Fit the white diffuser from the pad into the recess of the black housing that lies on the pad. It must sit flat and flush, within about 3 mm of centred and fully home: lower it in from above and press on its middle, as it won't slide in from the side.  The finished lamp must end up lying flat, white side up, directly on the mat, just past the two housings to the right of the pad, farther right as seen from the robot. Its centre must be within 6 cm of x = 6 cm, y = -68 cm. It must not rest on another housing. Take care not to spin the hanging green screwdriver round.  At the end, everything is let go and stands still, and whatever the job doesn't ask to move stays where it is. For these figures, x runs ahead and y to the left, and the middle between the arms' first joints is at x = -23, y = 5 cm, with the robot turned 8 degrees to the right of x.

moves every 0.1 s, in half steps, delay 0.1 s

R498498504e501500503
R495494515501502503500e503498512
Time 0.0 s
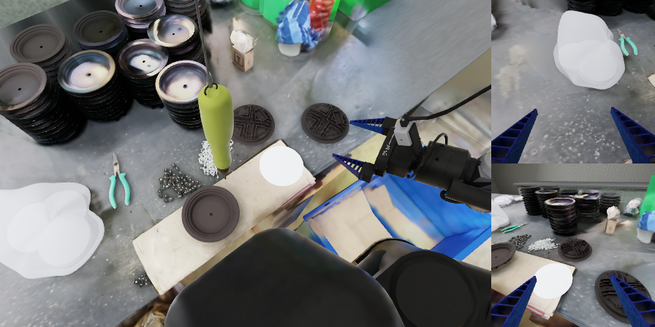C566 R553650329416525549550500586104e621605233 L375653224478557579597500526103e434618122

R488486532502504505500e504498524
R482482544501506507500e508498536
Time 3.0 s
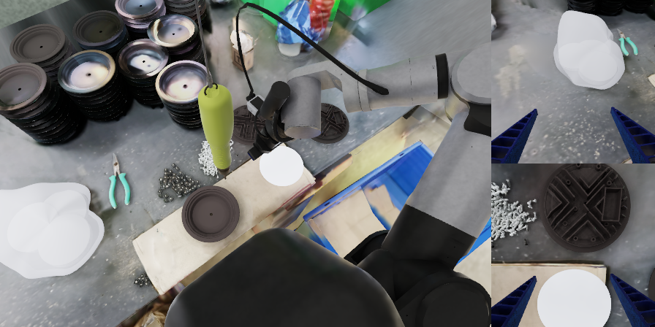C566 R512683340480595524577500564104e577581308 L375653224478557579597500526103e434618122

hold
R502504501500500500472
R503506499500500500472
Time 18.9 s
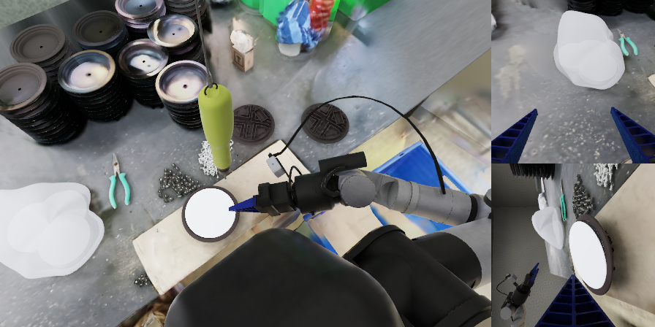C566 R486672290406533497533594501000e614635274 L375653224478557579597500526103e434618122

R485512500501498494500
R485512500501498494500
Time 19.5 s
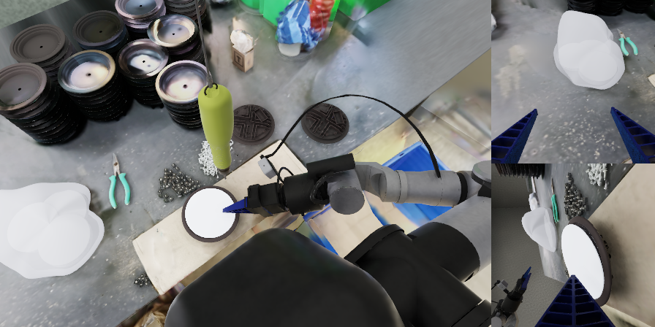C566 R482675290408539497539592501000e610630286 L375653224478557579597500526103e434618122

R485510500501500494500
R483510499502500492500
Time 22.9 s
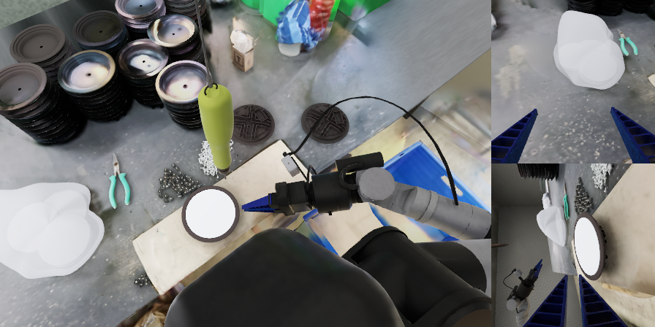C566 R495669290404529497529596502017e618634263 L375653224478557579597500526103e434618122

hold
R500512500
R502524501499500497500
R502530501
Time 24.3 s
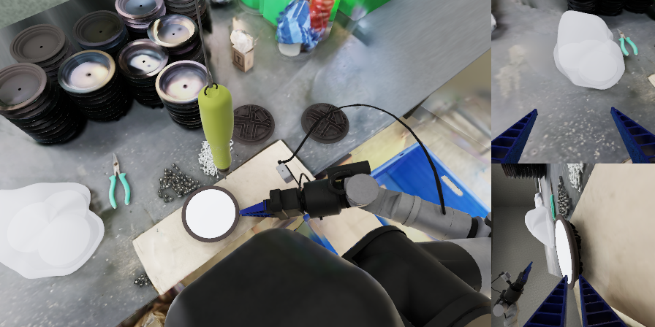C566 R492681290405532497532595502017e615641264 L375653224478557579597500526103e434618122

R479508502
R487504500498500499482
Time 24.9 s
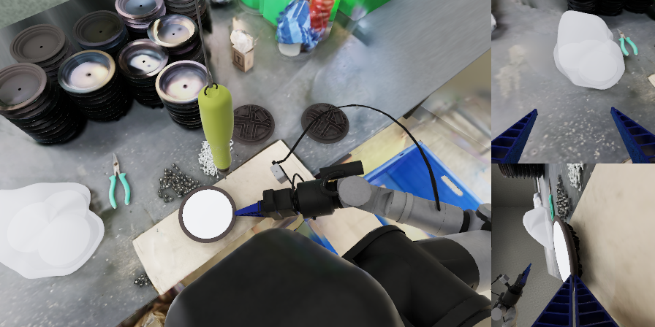C566 R489682290405532497532595501005e613641268 L375653224478557579597500526103e434618122

hold
R500484500499500502496
R500466500500500504496
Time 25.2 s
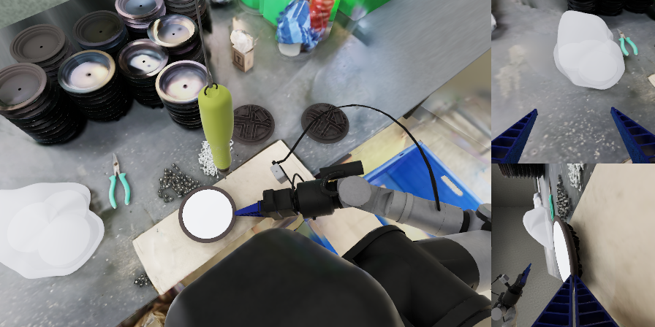C566 R489682290405532497532595501005e613641268 L375653224478557579597500526103e434618122

R519454511500500504496
R539452520500500504496
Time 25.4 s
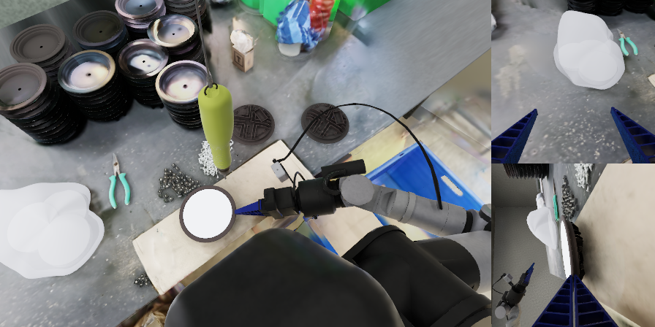C566 R490678290405531497531595501004e614640267 L375653224478557579597500526103e434618122

R560448536502500505497
R575444543500500504497
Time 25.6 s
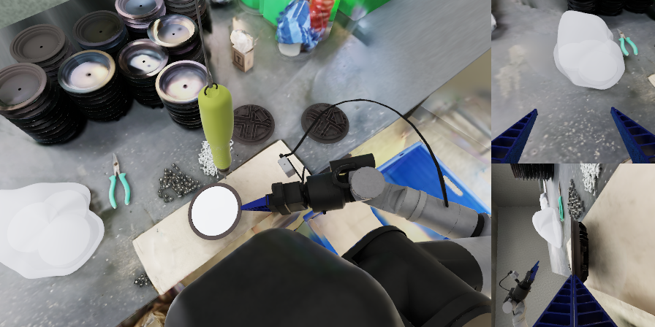C566 R495673292404529496529596501003e616638263 L375653224478557579597500526103e434618122

R582440551500502504498
R584436552502502505498
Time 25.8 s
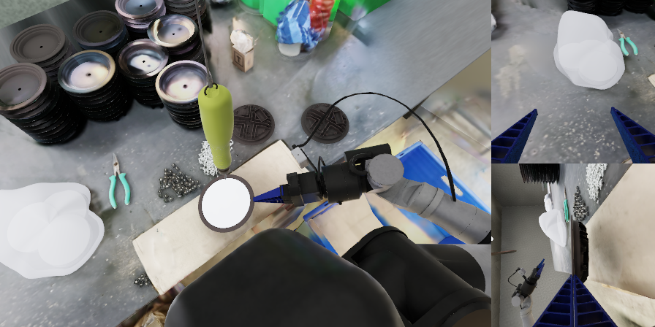C566 R503667297404527496527596500003e618636260 L375653224478557579597500526103e434618122

R550462534
R516488514
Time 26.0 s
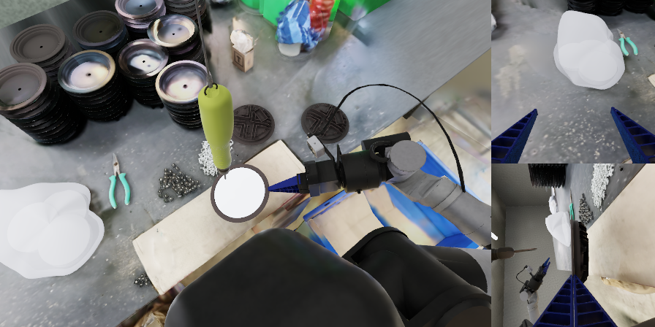C566 R510662301403526496526597501003e619634257 L375653224478557579597500526103e434618122

hold
hold
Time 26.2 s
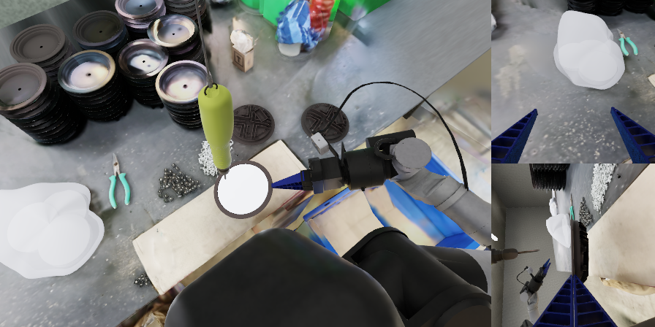C566 R511661302403526497526597501003e619634257 L375653224478557579597500526103e434618122

hold
hold
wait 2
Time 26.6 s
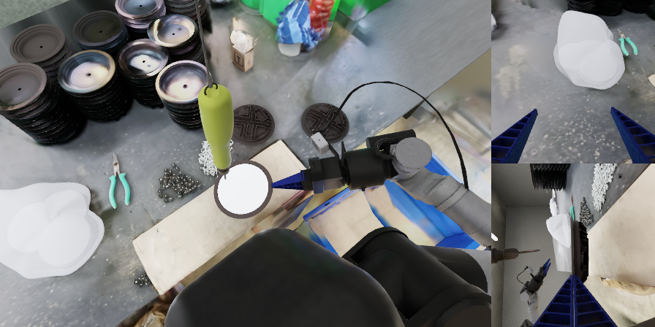C566 R511661302403526497526597501003e619634257 L375653224478557579597500526103e434618122

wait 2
R504500526502508501498e498502499
R522496596504532506498e496510494
R561494684508562512498e493520486
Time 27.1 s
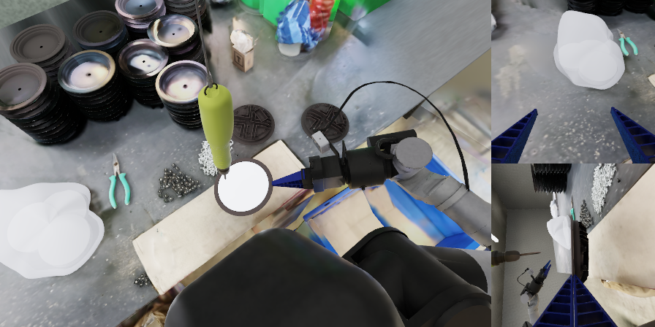C566 R512661306403524502524597500003e619634256 L375653224478557579597500526103e434618122

R621498745509586513498e489530480
R689510765509602513498e487536476
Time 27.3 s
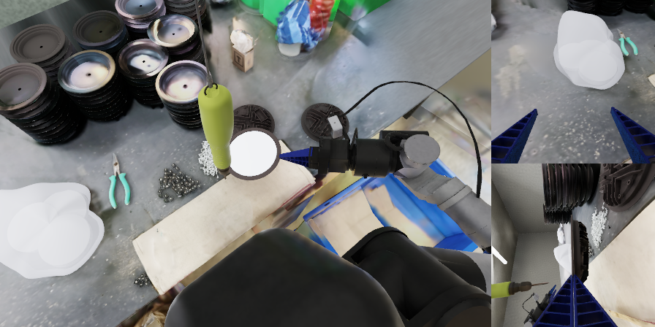C566 R520660328406519528519598498003e618636254 L375653224478557579597500526103e434618122

R751524745506610511498e485536475
R664522632502564505498e491522487
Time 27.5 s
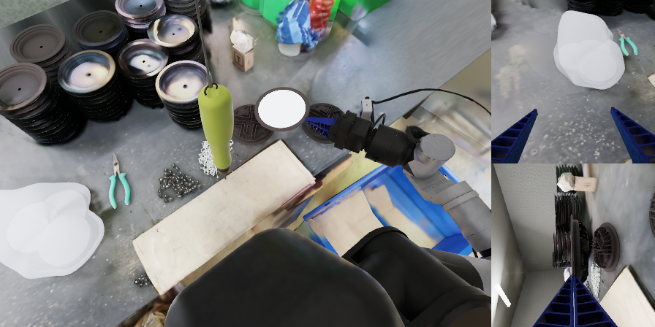C566 R542661355422513562513599495003e616640252 L375653224478557579597500526103e434618122

R676530596498560504498e490520489
R731544597498576505498e485526484
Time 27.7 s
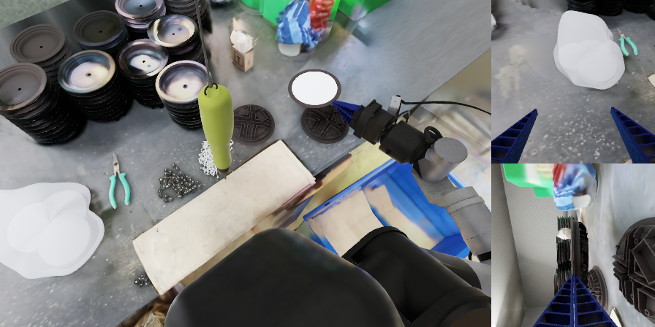C566 R560664368439512578510599492003e615642250 L375653224478557579597500526103e434618122

R750562573495578502498e486524483
R650542529495546502498e491516491
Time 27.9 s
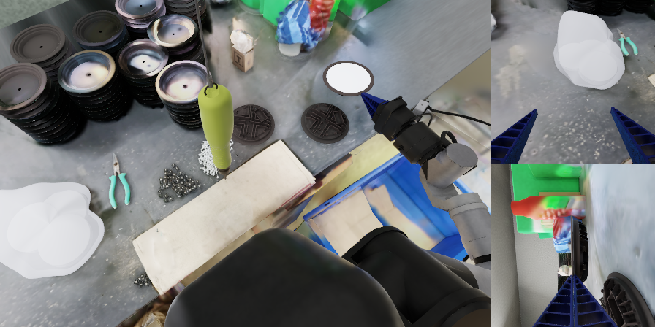C566 R586669377463513592505599489003e614645249 L375653224478557579597500526103e434618122

R558514509497518501498e497506497
R510500502
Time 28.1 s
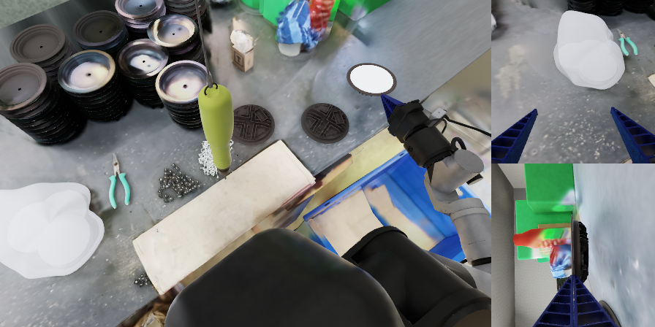C566 R598673379476514596503599486003e613646248 L375653224478557579597500526103e434618122

hold
hold
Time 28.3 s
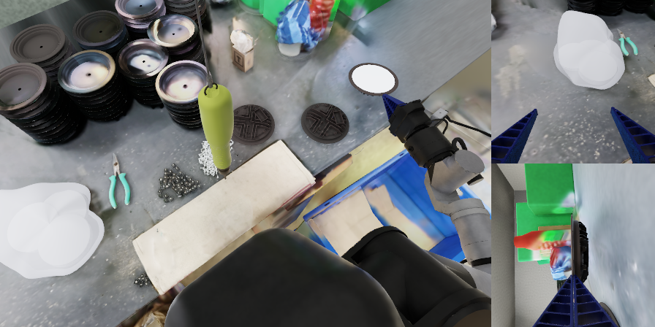C566 R599673379477514596503599486003e613646248 L375653224478557579597500526103e434618122

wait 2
R499510502
R499522502
R498530499
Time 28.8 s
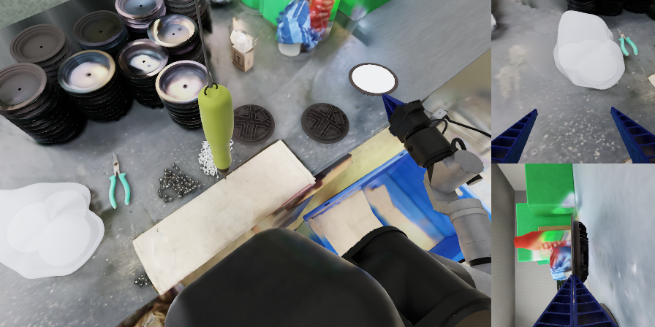C566 R599674379477514596503599487003e612647248 L375653224478557579597500526103e434618122

R498528499
R498528499
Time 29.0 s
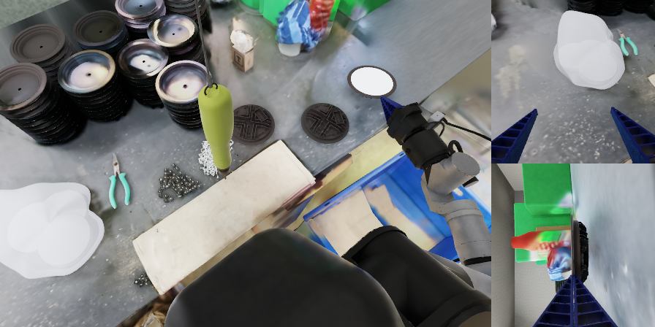C566 R599677379477514596503599487003e611649248 L375653224478557579597500526103e434618122

R498530499
R498520499
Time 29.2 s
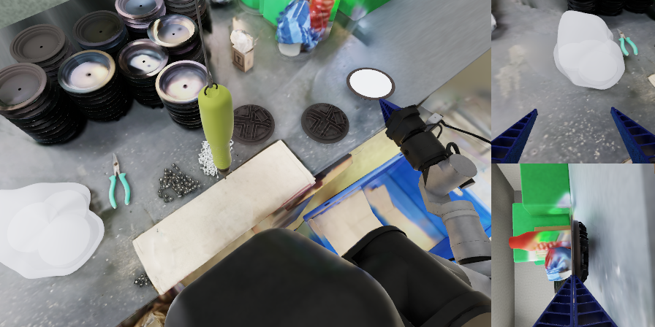C566 R599679379477514596503599487003e610651249 L375653224478557579597500526103e434618122

R497510501500500500514
R497508501501498498514
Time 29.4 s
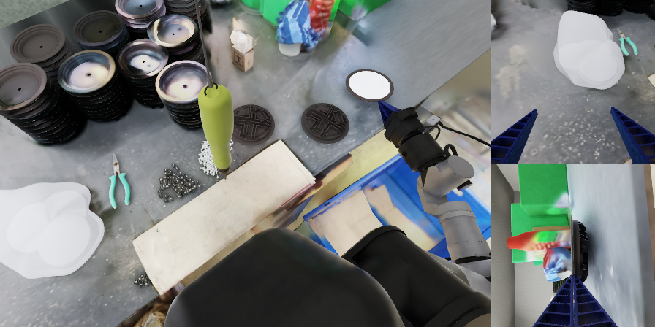C566 R599681379477514596503599487004e609652249 L375653224478557579597500526103e434618122

R499512497498498499511
R502514496
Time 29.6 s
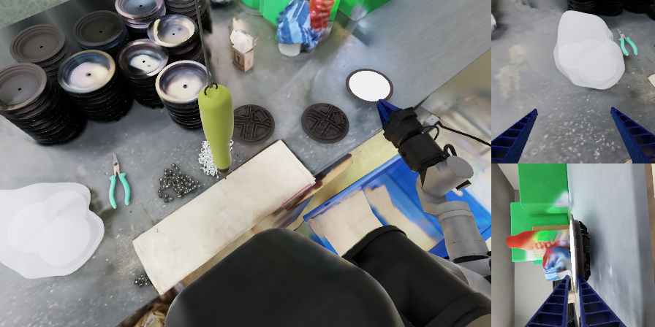C566 R599681380476513596503599487015e609653249 L375653224478557579597500526103e434618122

R504508486
R505504476
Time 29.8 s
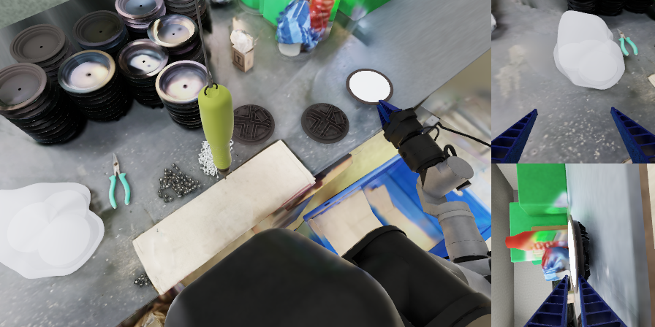C566 R599682379476514596503599486016e609653249 L375653224478557579597500526103e434618122

R506502478
R505492480
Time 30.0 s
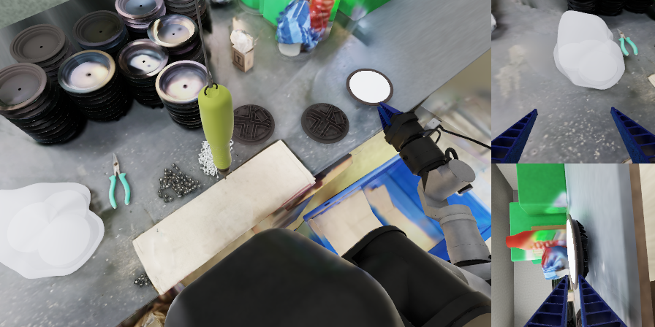C566 R599682377476514596503599486016e609652247 L375653224478557579597500526103e434618122

R505482474
R510460458
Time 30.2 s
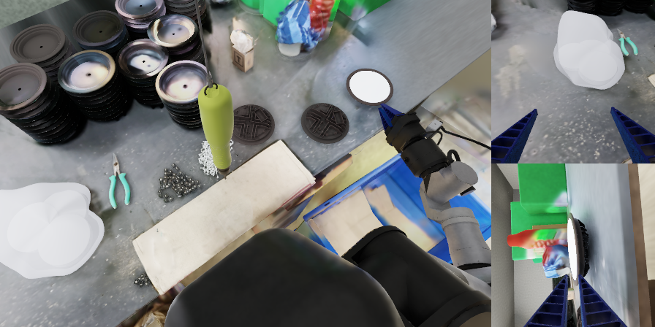C566 R600681375476514596503599486016e610651245 L375653224478557579597500526103e434618122

R513442447
R510462465
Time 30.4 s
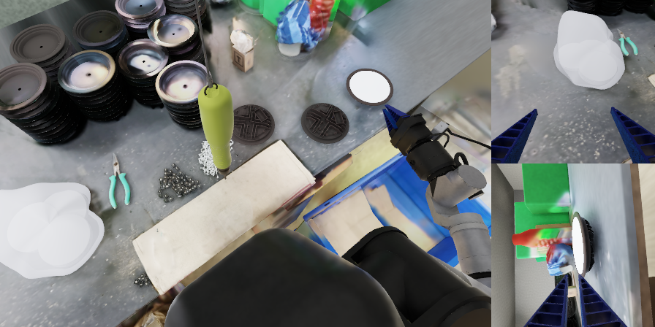C566 R601676370476514596503599486016e611648240 L375653224478557579597500526103e434618122

R503492488
hold
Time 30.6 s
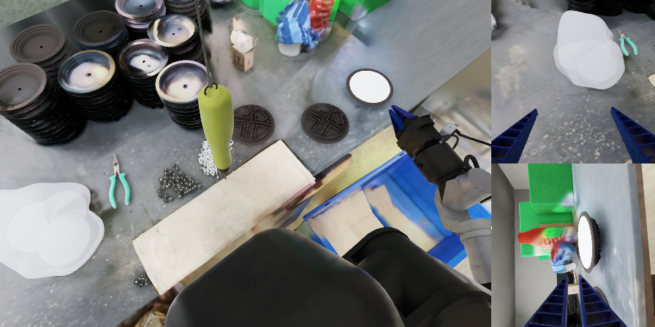C566 R601672367476514596504599486016e612645237 L375653224478557579597500526103e434618122

R501504498
hold
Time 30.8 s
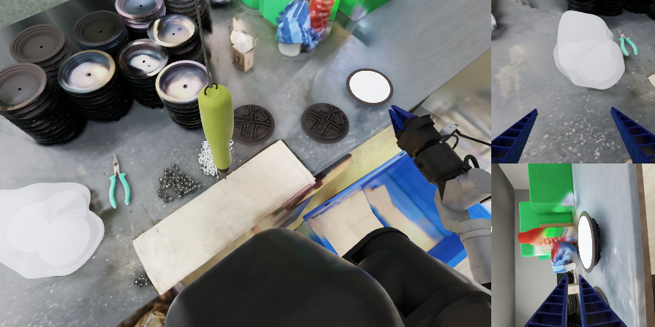C566 R601672367476514596504599487016e612645237 L375653224478557579597500526103e434618122

hold
hold
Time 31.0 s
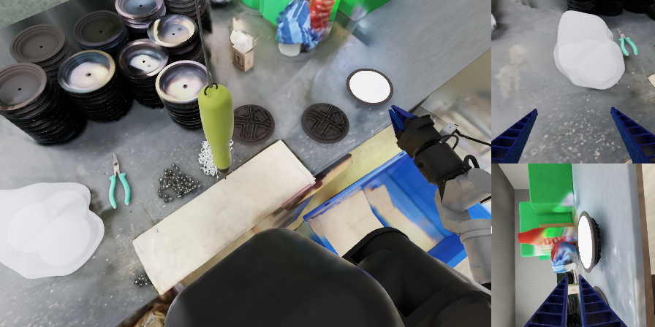C566 R601672367476514596503599486016e612645237 L375653224478557579597500526103e434618122

hold
hold
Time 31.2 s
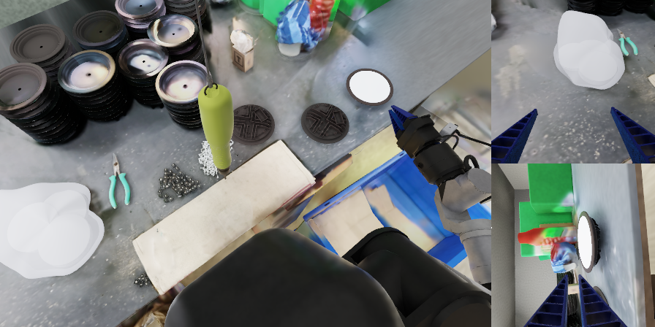C566 R601673367476514596503599486016e612645237 L375653224478557579597500526103e434618122

hold
hold
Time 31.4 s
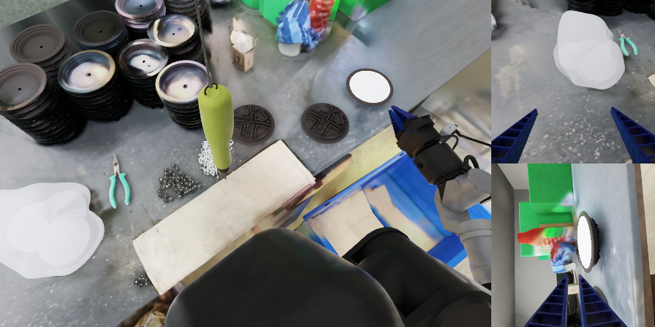C566 R601673367476514596503599486016e612645237 L375653224478557579597500526103e434618122

hold
hold
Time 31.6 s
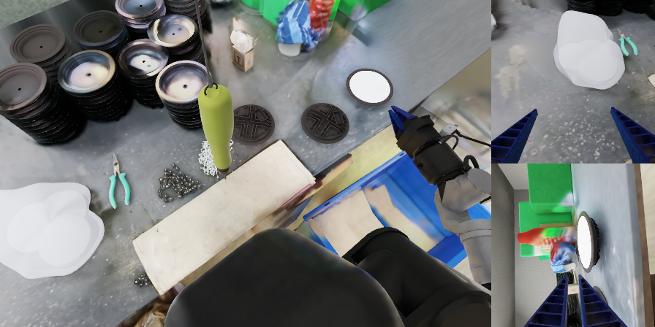C566 R601673367476514596503599486016e612645237 L375653224478557579597500526103e434618122

hold
hold
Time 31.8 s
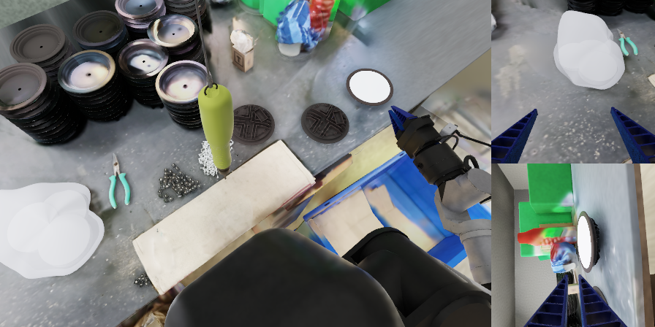C566 R601673367476514596503599486016e612645237 L375653224478557579597500526103e434618122

done
